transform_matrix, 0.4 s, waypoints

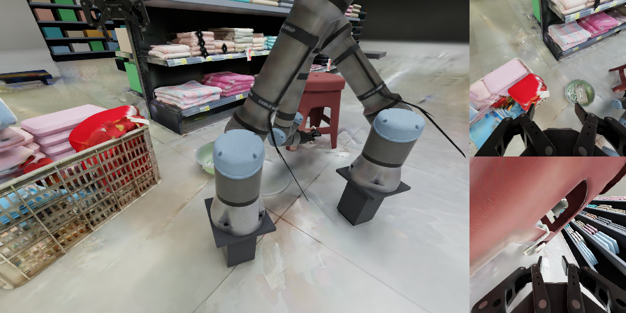R 439 -376 124, 16 -97 -18, -58 -24 78, 47. L 381 471 607, 49 -1 -87, 0 -100 2, 87. Camera -355 377 632, 80 -27 -54, -31 -95 0
right matrix: 0.800 -0.577 0.164 0.439 0.022 -0.245 -0.969 -0.376 0.600 0.779 -0.183 0.124; gripper: 0.047
left matrix: 0.872 0.000 0.489 0.381 0.008 -1.000 -0.014 0.471 0.489 0.016 -0.872 0.607; gripper: 0.087

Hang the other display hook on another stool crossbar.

right matrix: 0.801 -0.574 0.167 0.435 0.021 -0.252 -0.967 -0.373 0.598 0.779 -0.190 0.149; gripper: 0.046
left matrix: 0.886 -0.012 0.464 0.387 -0.004 -1.000 -0.017 0.458 0.464 0.013 -0.886 0.585; gripper: 0.079
